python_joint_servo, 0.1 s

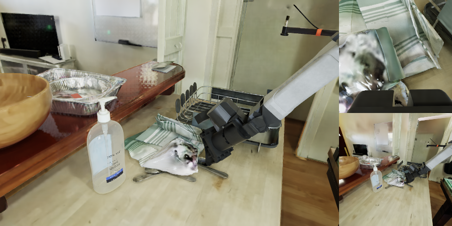R joints 2 116 61 4 17 18, 445 -22 16, 61 -27 -75, -39 -92 1, 0. Camera 325 557 474, 38 -81 -44, -90 -44 4
arm.servo_j([0.029, 2.030, 1.063, 0.076, 0.290, 0.322])
arm.gripper.move(0.000)

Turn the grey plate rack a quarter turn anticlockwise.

arm.servo_j([-0.019, 2.057, 1.103, 0.062, 0.260, 0.284])
